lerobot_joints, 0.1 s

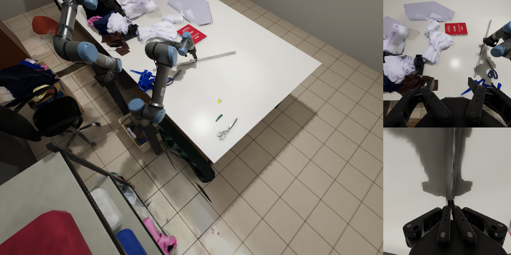R joints -61 -138 -74 -46 75 -131, 799 -93 30, 30 -13 -95, 39 92 0, 4. L joints -45 -54 -110 -85 70 40, 374 365 436, 48 0 -88, 1 -100 0, 88. Camera -187 -1091 1300, 31 32 -89, 74 -67 2
{"right_j1.pos": -60.9, "right_j2.pos": -138.3, "right_j3.pos": -73.6, "right_j4.pos": -46.4, "right_j5.pos": 75.4, "right_j6.pos": -130.5, "right_grip.pos": 4, "left_j1.pos": -44.8, "left_j2.pos": -53.6, "left_j3.pos": -110.2, "left_j4.pos": -84.8, "left_j5.pos": 70.2, "left_j6.pos": 40.2, "left_grip.pos": 100}

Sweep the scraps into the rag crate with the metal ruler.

{"right_j1.pos": -60.7, "right_j2.pos": -138.3, "right_j3.pos": -73.8, "right_j4.pos": -45.6, "right_j5.pos": 75.2, "right_j6.pos": -132.5, "right_grip.pos": 0, "left_j1.pos": -44.8, "left_j2.pos": -53.6, "left_j3.pos": -110.2, "left_j4.pos": -84.8, "left_j5.pos": 70.2, "left_j6.pos": 40.2, "left_grip.pos": 100}
